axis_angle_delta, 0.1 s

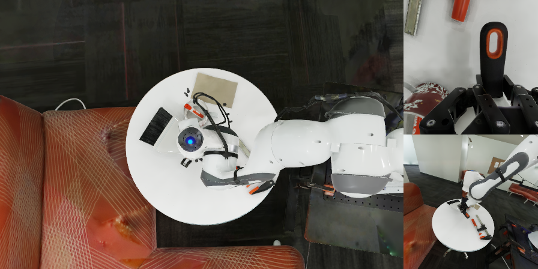R 633 32 70, -1 -2 -100, 42 91 -2, 35. Camera 578 179 1422, 3 -16 -99, -99 -15 -1

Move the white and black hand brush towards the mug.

position: 0.6 0.2 -2.5; rotation: 0.46 -0.38 0.81 1.9; gripper: 0.0
